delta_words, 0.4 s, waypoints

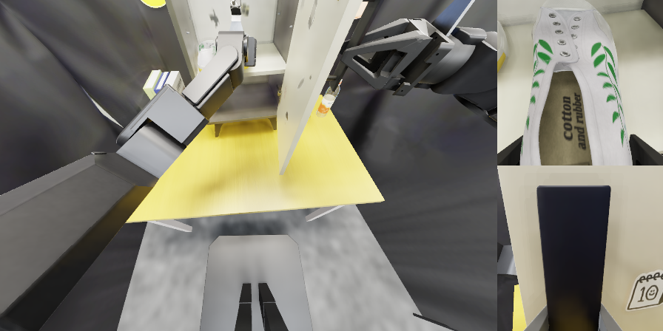R 161 98 270, -97 -1 26, 26 0 97, 28. L -31 217 577, 6 44 90, 100 0 -6, 65. Base. Camera 601, -1 86 51, 100 1 0

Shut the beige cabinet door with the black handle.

R left 1 down 1 near 2 tipaway 0 close 28 L right 2 down 12 away 30 tipnear 1 ccw 2 close 41 B500500500
